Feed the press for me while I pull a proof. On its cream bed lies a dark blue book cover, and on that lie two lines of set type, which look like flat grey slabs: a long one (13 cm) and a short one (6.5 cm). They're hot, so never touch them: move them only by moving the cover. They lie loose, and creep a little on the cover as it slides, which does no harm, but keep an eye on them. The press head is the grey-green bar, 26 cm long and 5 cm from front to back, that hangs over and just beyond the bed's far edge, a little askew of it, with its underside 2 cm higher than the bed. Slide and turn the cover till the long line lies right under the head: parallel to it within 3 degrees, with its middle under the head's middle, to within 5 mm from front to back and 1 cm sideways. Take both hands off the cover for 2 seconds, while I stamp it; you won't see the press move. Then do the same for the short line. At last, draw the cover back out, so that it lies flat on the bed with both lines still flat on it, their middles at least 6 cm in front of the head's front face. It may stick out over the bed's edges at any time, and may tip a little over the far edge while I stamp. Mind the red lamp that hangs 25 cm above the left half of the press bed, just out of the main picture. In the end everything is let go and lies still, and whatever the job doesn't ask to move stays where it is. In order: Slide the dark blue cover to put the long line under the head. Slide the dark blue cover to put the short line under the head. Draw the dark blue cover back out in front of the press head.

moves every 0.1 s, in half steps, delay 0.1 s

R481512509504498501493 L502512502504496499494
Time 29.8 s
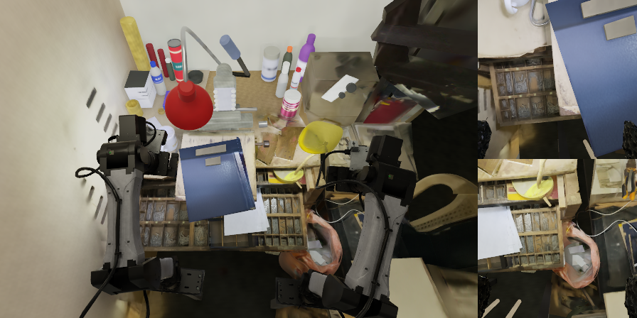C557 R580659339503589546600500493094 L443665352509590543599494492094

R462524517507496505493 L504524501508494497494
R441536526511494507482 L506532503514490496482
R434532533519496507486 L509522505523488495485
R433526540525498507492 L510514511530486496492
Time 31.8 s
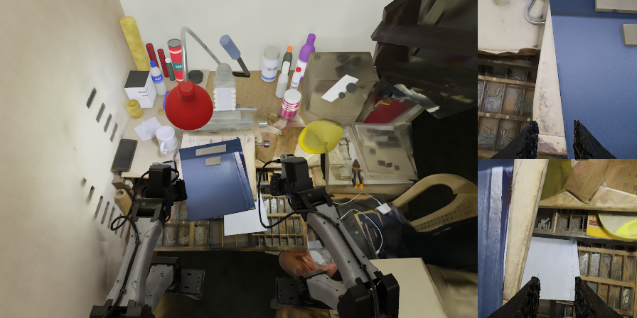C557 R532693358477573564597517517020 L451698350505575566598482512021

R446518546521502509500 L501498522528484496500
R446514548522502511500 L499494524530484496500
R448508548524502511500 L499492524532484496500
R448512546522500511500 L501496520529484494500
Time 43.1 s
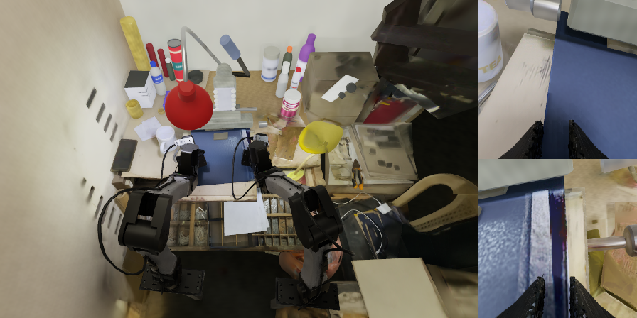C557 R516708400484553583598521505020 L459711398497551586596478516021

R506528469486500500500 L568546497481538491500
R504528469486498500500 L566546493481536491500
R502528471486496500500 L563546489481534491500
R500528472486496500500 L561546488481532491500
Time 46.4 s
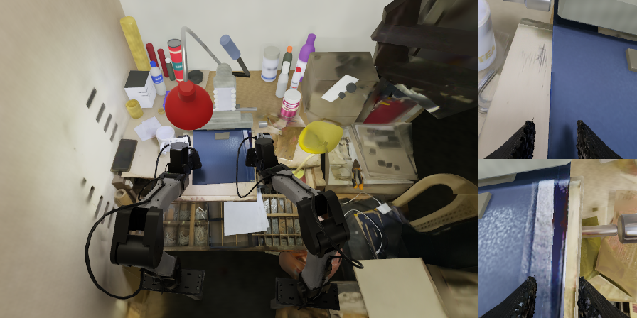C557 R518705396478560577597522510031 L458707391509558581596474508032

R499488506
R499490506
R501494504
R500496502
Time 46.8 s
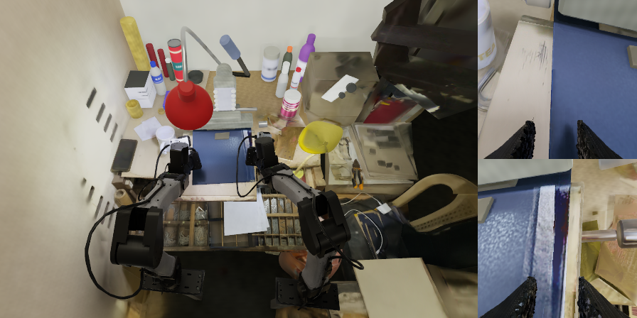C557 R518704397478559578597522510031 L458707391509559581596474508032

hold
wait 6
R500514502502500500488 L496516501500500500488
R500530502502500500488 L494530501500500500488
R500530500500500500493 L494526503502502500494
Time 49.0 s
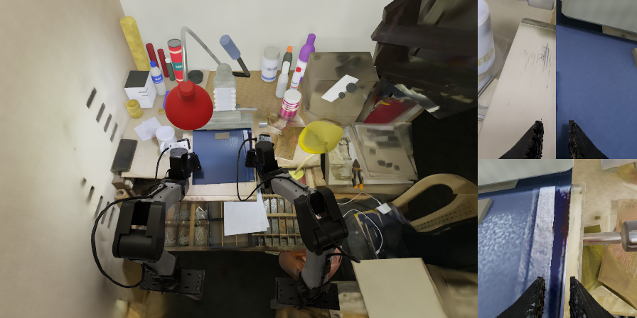C557 R518707398477554581596523512020 L457710393510551585596473506021

R503562492487500496500 L500562486482502500500
R505564489487500496500 L500562486482502502500
R505564489487500496500 L500560482480502503500
R505556489489500495500 L499560480480500501500
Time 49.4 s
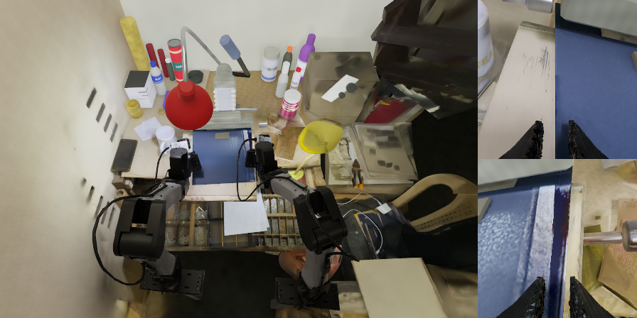C557 R518708399477553582596524512020 L457710394510550586596473505021

R504554485485500496500 L501560480478500501500
R506554483483500494500 L501558480478500501500
R507554481483500494500 L499556478478500501500
R501554480481500495500 L505558477478500501500
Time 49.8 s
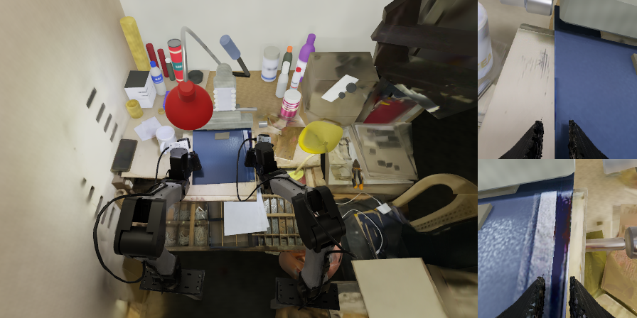C557 R517708400476550583596524513020 L457710395510549587596473505021

R497554478481500495500 L511558478478500501500
R491554477481500495500 L519556477478500501500
R487552478481502493500 L525556478478500501500
R481548476481502493500 L531554477478500501500
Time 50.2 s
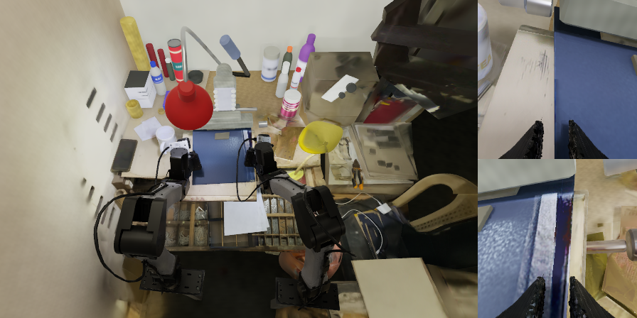C557 R517708400478550584597523512019 L457711395509549587596474505021

R474546475481500495500 L537552479478502501500
R476546475479500497500 L533552477476502499500
R474544475479498497500 L533548477475502497500
R468540474480496499500 L533548477475502497500
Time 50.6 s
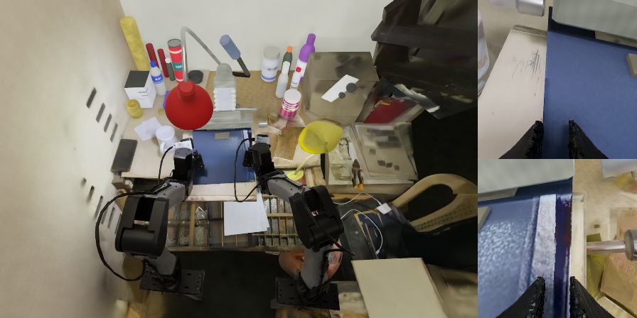C557 R517708400481549585597521509019 L459711395507548587597475506021

R466540474478494499500 L535546477475502497500
R468534474478494499500 L533544477475504497500
R468528474480492501500 L533544477475506495500
R468522474480492501500 L533542477477508495500
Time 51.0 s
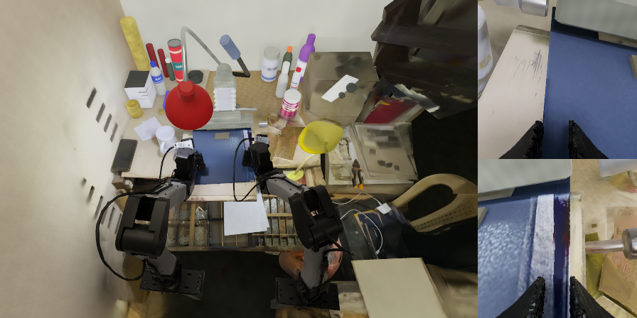C557 R517708400483551585598521507019 L459711395505549587597476509021

R468522474482490500500 L533542477477508495500
R468522474482490500500 L533542477477510495500
R468522474482490502500 L533542477477510495500
R468522474482490502500 L535542477477510495500
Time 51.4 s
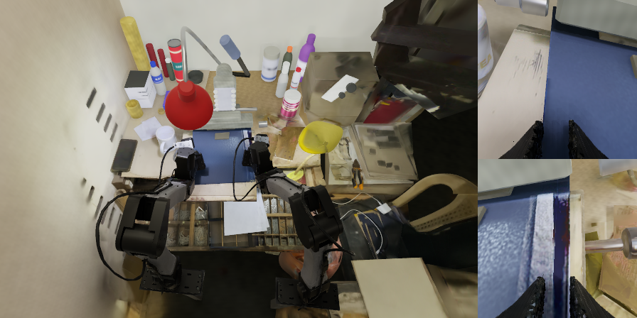C557 R517708400483551584598520507019 L459711395504549587597476509021

R468522474482490502500 L533542477477510495500
R468522474484490502500 L533542477477510495500
R468522474484490502500 L533542477477510495500
R468522474484490502500 L533542477477510495500
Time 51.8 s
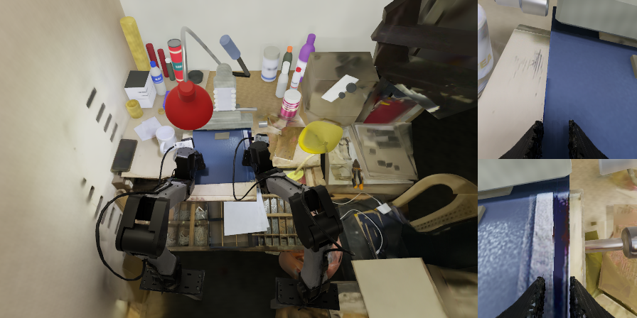C557 R517708400483552584598520507019 L459711395504549587597476509021

R468522474484490502500 L535542477477510495500
R469524482486490502500 L532540485477508495500
R471524492486490502500 L531540494477508495500
R470524500486490502500 L530540500479508495500
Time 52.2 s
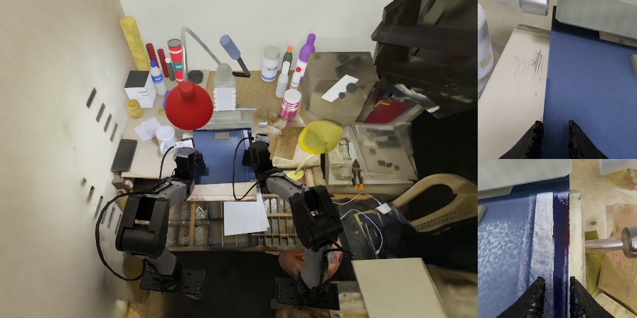C557 R517708401483553583598520507019 L459711396504550586597476509021

R469524508486490502500 L531540506481508493500
R471526510486488502500 L531540508481510493500
R471526510486488504500 L534540509481510493500
R471528510486486504500 L534540509481512493500
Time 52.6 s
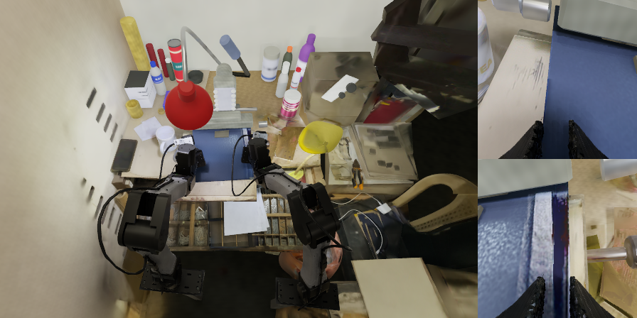C557 R516708405485553583598520505019 L459711400502551586597477511021

R471528510486486504500 L536540509481512493500
R473526512486486504500 L536540509481512493500
R473526512486484504500 L536540509481512493500
R473528512486484504500 L536540509483512492500
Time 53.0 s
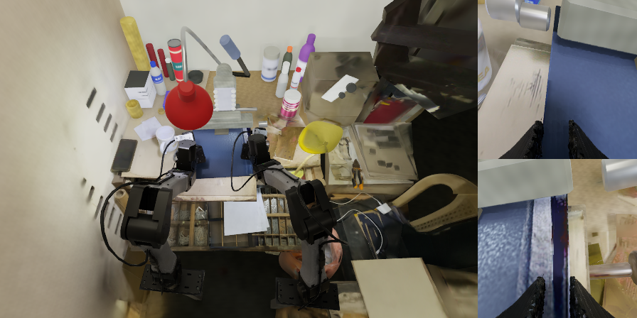C557 R516708409485554583598520505019 L459711404502551586597477512021

R473528512488484504500 L536540509483512492500
R472528502488484502500 L535540501483512492500
R472528500488486502500 L535540501481512493500
R474528502488486502500 L535540501481512493500
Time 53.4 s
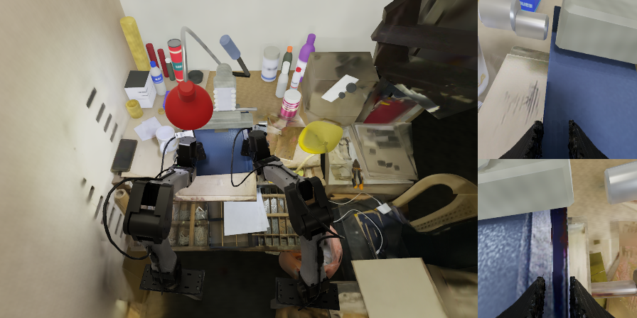C557 R516708412484553583598520506019 L458711406502551586597477512021

R472528504486486502500 L535540503483512492500
R472528504486484502500 L535540503483512492500
R474528502486484502500 L537540503483512492500
R474528502488484502500 L537540503483512492500
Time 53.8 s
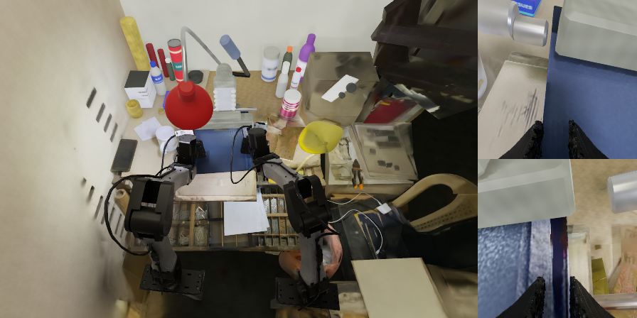C557 R516708415484554583598520506019 L458711409501551586596477512021

R473528498488486502500 L536540499483512492500
R475528493488486502500 L535540493483512492500
R474528489488486502500 L537540489483512492500
R474528487488486502500 L537540489483512492500
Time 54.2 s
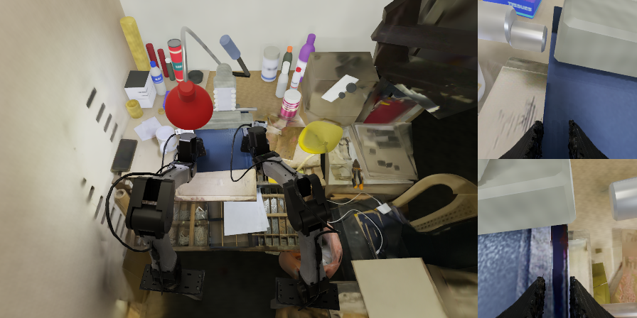C557 R515708416484554583598520506019 L458711410501551586596477512021

R474528487488486502500 L537540489483512492500
R474528487488486502500 L537540489483512492500
R474528487488486502500 L537540489483512492500
R474528487488486502500 L537540489483512492500
R487516494494492501512 L519524493489506495512
R498508498498496500512 L504510497496502499512
R506504501500502500507 L494506499498498502507
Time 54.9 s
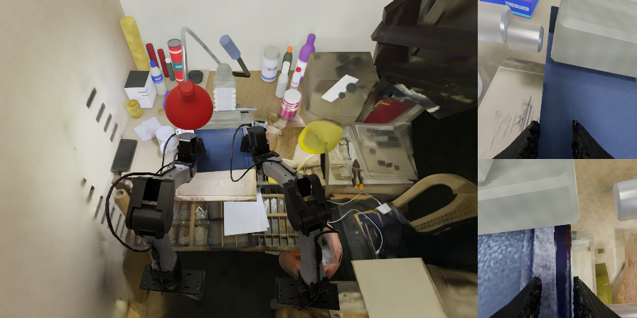C557 R514708416482553583597521508031 L459711410504551586596476510031

R510500501 L492502497
R510496501 L493500495
R522482485494494499500 L485486476488502498500
R532468469488486500500 L474470457479508493500
R526470470488486500500 L474470459481508495500
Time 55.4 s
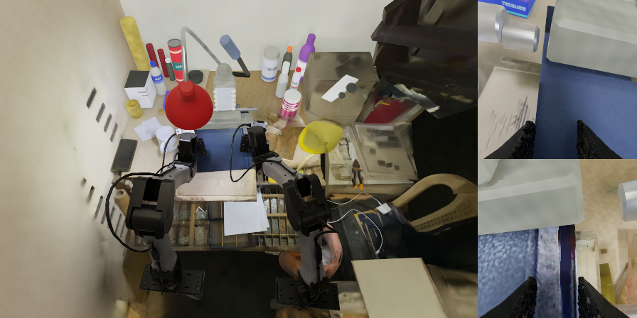C557 R514708415480554582597522509031 L458710408505553584596475510032

R523470475490490499500 L484470470487506496500
R516472486496496499500 L502472488496504499500
R515470490 L507470495
R515470490 L508468497
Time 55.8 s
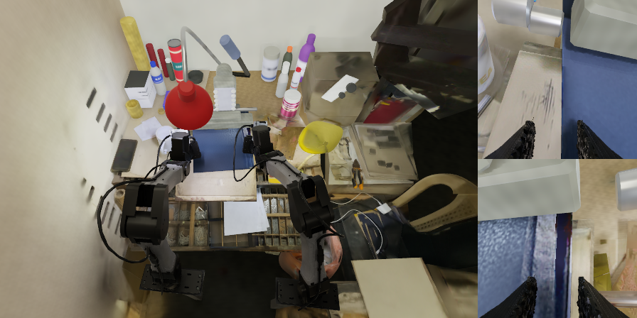C557 R516708413477558578597522512031 L455710405506559581596474511032

R515470490 L508468497
R513472494 L506470499
R512472500 L505472505506502499500
R507472507508500501500 L503472510508502499500
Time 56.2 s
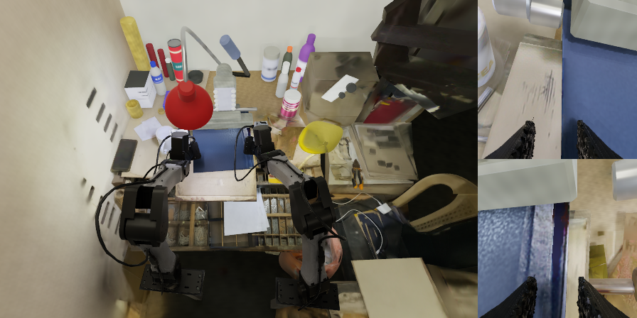C557 R518708411478562575597521511031 L455710403507562578596475511032

R501470510510500503500 L504472512510500499500
R497468510510500503500 L502472514510500499500
R495470511510500503500 L502472514512500500500
R495476511510500503500 L500474514512500500500
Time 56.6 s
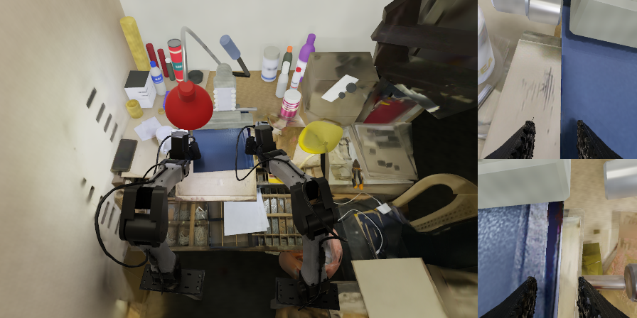C557 R518707411477561576597521512031 L456710403508562578596474511032

R495484511508500503500 L500476512510500501500
R497488508506500503500 L500478512510500501500
R497492506 L500480512510500501500
R499496504 L499484510508500501500
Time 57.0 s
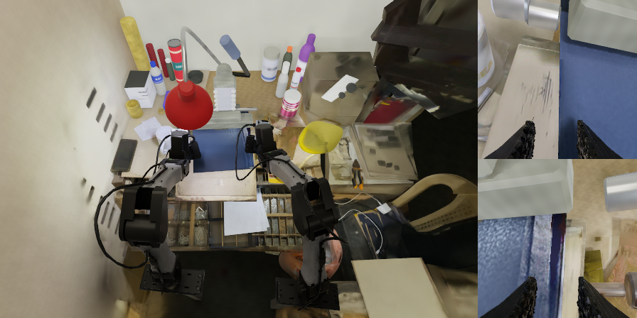C557 R518705412477559577597522512031 L456709403508561579596474511032

L499488508
L499494504
L498496502
hold
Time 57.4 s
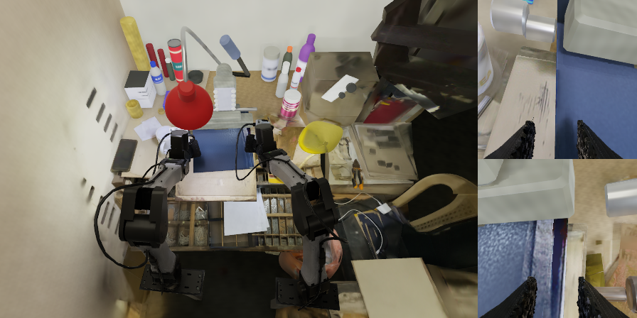C557 R517704412477558578597522513031 L456707404508559581596474510032

hold
hold
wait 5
R502518500500502500489 L502518500500500498488
R502534498500500498489 L502534500500500498488
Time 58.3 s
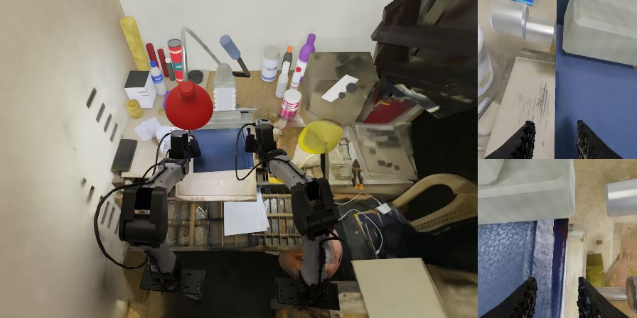C557 R517704412476558578597522513026 L456707405508558581596474509027

R502534498500500498493 L502534500500500500493
R500538500 L501552494
R498540502 L501570490492498499500
R500546502 L500580486488500500500
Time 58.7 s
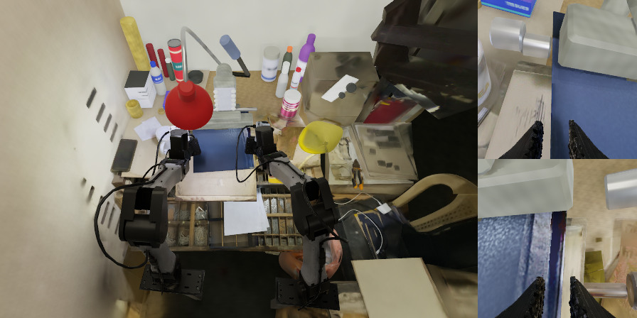C557 R518706411476557579597522513020 L456705406508554584596473508021

R500550500 L500578488488500500500
R500552502 L500582488486500500500
R500556502494502499500 L500582488486500500500
R500562500494500497500 L500584486486500500500
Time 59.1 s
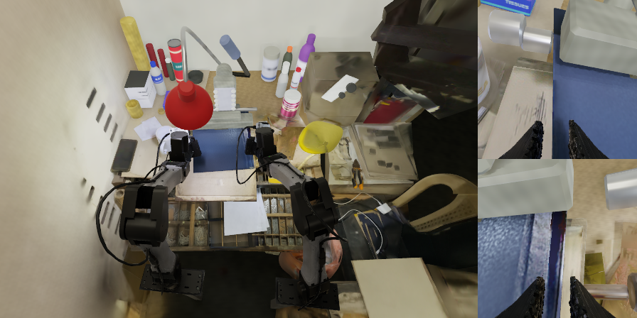C557 R518707412476555580596523513020 L456707406508553584596473508021

R500568498492500497500 L500586484486500500500
R500568498492500497500 L500584484486500500500
R500560500492500497500 L500576486486500500500
R499560496492500497500 L500570486486500500500
